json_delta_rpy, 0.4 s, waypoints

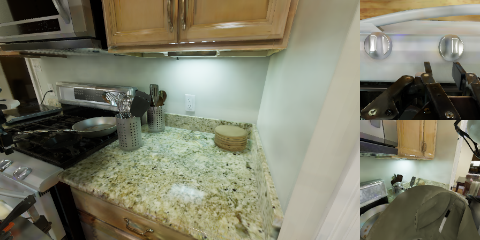R 211 458 83, 4 1 -100, -9 100 1, 34. Camera 46 -390 404, 86 39 -33, 42 -91 2

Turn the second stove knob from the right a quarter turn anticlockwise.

{"arm": {"position": {"x": -1.7, "y": 14.9, "z": 4.3}, "rotation": {"roll": -0.7, "pitch": -1.2, "yaw": -0.5}}}
